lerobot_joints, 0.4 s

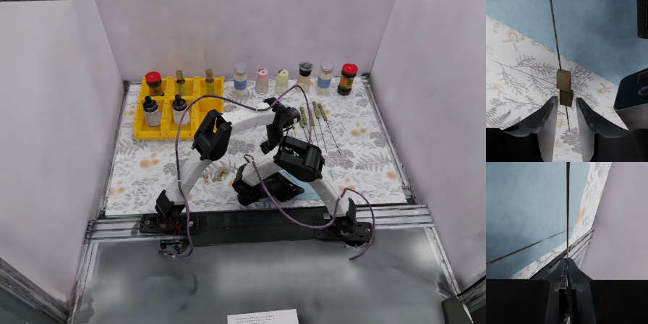R joints 75 125 71 -88 44 61, 139 -155 46, 53 -73 -43, 27 -34 90, 1. L joints -53 132 118 -77 16 91, 260 -57 59, -22 -15 -96, -60 80 1, 20. Camera -593 17 1155, 61 3 -79, 4 -100 0
{"right_j1.pos": 75.3, "right_j2.pos": 124.9, "right_j3.pos": 70.7, "right_j4.pos": -88.4, "right_j5.pos": 43.8, "right_j6.pos": 60.8, "right_grip.pos": 1, "left_j1.pos": -53.0, "left_j2.pos": 131.8, "left_j3.pos": 117.5, "left_j4.pos": -76.6, "left_j5.pos": 15.9, "left_j6.pos": 90.8, "left_grip.pos": 23}

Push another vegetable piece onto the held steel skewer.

{"right_j1.pos": 75.3, "right_j2.pos": 124.9, "right_j3.pos": 70.7, "right_j4.pos": -88.4, "right_j5.pos": 43.8, "right_j6.pos": 60.8, "right_grip.pos": 0, "left_j1.pos": -43.6, "left_j2.pos": 121.3, "left_j3.pos": 105.3, "left_j4.pos": -69.5, "left_j5.pos": 15.0, "left_j6.pos": 71.5, "left_grip.pos": 24}
